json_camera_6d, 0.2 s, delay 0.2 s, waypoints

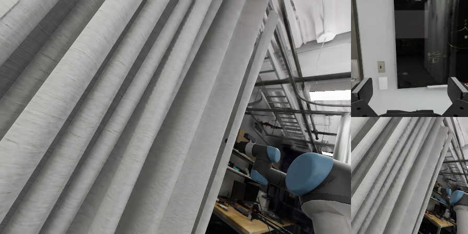R 351 181 926, -52 -4 85, 75 45 48, 85. Camera 486, 41 -89 20
{"arm": {"position": [0.351, 0.181, 0.926], "rotation": [0.403, -0.891, 0.206, 0.753, 0.452, 0.478], "gripper": 0.085}}

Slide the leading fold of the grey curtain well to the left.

{"arm": {"position": [0.328, 0.161, 0.900], "rotation": [0.404, -0.892, 0.203, 0.734, 0.448, 0.510], "gripper": 0.085}}
